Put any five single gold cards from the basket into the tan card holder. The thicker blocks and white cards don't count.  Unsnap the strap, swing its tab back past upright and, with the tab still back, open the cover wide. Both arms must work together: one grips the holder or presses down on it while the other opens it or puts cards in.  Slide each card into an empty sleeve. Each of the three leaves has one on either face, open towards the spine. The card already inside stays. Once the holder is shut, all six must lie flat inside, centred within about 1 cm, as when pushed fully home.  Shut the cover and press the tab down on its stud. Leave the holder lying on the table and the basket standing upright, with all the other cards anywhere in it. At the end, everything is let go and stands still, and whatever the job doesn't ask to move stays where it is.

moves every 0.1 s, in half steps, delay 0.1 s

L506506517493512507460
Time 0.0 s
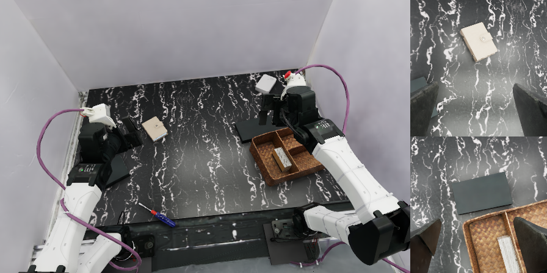C557 R554661383487551585599508510091 L430667365498543590595474515091

L510510533486522515460
L514516552481534522460
L519502561485542525487
L521498563489548525492
L521494563493550523500
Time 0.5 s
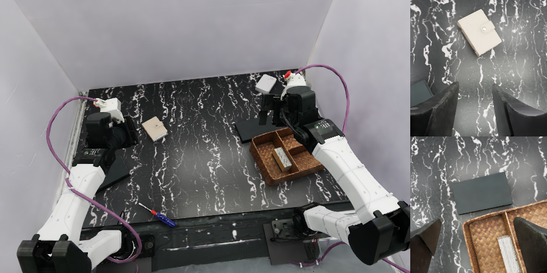C557 R554661383487551585599508510091 L432674371505555583598483505041

L519502566494552521500
L517512566492554521500
L515520568494554519500
L514522570494556517500
L514528570496558514500
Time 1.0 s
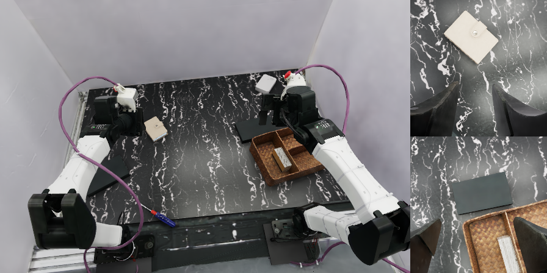C557 R554661383487551585599508510091 L436681384523565572597495475041

L514532570499558512500
L515538568501558508500
L515544564501558506500
L513524548504546502500
L511526544506544501500
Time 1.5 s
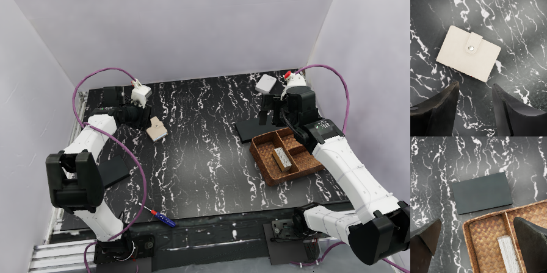C557 R554661383487551585599508510091 L438692396537571560586498449041

L512522540506542499500
L511524545508540497500
L508528539507536495500
L507524527505532494500
L506512523507526493500
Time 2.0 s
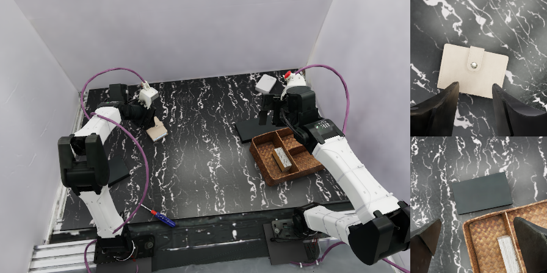C557 R554661383487551585599508510091 L439701402548572551574499433041

L506502523507522493500
L506498519507520493500
L504498519507518493500
L504498517505516492500
L502500514505514492500
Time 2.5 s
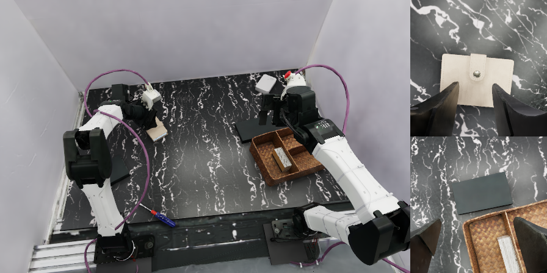C557 R554661383487551585599508510091 L440706405553571547566500425041

L502500514503514492500
L501494510503512492500
L501490510503508492500
L499486506503506492500
L499484506503506492500
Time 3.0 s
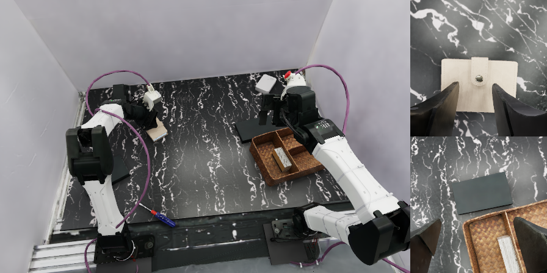C557 R554661383487551585599508510091 L441708406555571545563499423041

L499484506503504492500
L499484506503504492500
L500486504503504494500
L502492502
hold
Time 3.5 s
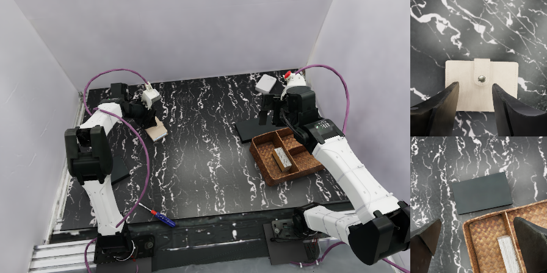C557 R554661383487551585599508510091 L440705407558568545562499422041

L504502498
L502504498
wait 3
L504510500
L506516501
L508522501
L508522503
